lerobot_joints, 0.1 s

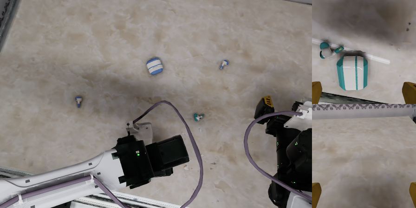R joints 3 88 21 45 5 3, 385 -301 100, 93 -4 -37, -5 -100 0, 93. L joints -61 101 69 -55 0 -78, 162 29 65, 4 -4 -100, 31 -95 5, 80. Camera 151 -7 779, 24 6 -97, 21 -98 -1
{"right_j1.pos": 2.9, "right_j2.pos": 88.0, "right_j3.pos": 21.2, "right_j4.pos": 44.8, "right_j5.pos": 4.7, "right_j6.pos": 3.2, "right_grip.pos": 100, "left_j1.pos": -60.8, "left_j2.pos": 100.6, "left_j3.pos": 68.6, "left_j4.pos": -55.1, "left_j5.pos": -0.3, "left_j6.pos": -77.7, "left_grip.pos": 86}

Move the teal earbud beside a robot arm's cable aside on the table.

{"right_j1.pos": 2.9, "right_j2.pos": 88.0, "right_j3.pos": 21.2, "right_j4.pos": 44.8, "right_j5.pos": 4.7, "right_j6.pos": 3.2, "right_grip.pos": 100, "left_j1.pos": -61.2, "left_j2.pos": 101.2, "left_j3.pos": 69.7, "left_j4.pos": -58.4, "left_j5.pos": 0.5, "left_j6.pos": -78.0, "left_grip.pos": 85}
